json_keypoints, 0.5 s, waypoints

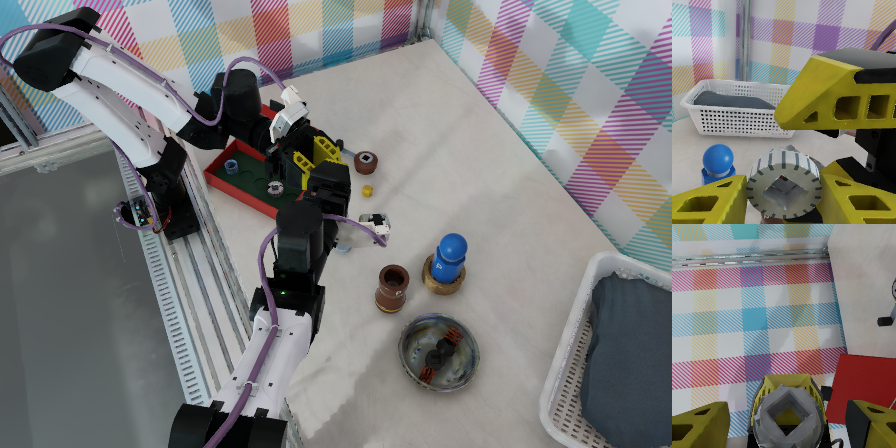R 252 29 252, 66 74 -12, -10 -8 -99, 55. L 248 53 250, 47 -88 4, -88 -46 12, 33. Camera 46 -413 865, 23 50 -83, 91 -42 0
{"right": {"points": [172.9, -60.5, 266.4, 255.5, 31.5, 288.8, 248.2, 25.6, 214.5]}, "left": {"points": [192.2, 159.0, 245.4, 224.5, 40.6, 253.4, 271.5, 65.1, 246.9]}}

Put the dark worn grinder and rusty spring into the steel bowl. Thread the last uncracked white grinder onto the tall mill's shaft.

{"right": {"points": [176.4, -56.3, 265.3, 256.5, 38.1, 288.1, 249.5, 31.8, 212.8]}, "left": {"points": [192.2, 159.0, 245.7, 227.2, 42.1, 253.2, 268.8, 63.7, 247.5]}}
